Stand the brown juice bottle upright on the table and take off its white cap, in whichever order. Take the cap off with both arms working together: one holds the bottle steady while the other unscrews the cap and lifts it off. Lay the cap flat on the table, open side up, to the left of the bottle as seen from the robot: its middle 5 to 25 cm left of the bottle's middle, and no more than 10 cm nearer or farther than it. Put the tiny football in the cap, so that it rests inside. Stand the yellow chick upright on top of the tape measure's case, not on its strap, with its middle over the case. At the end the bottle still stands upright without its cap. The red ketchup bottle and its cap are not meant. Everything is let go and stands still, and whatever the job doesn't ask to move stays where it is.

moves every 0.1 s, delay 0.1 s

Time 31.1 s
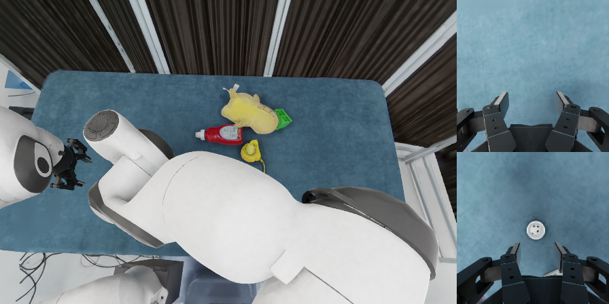C569 R439683302500600500573500569042e520560238 L390674302500600500511500599060e428549209

hold
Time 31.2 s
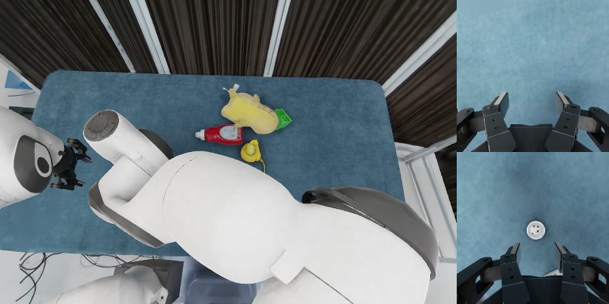C569 R439683302500600500573500569042e520560238 L390674302500600500511500599060e428549209

done
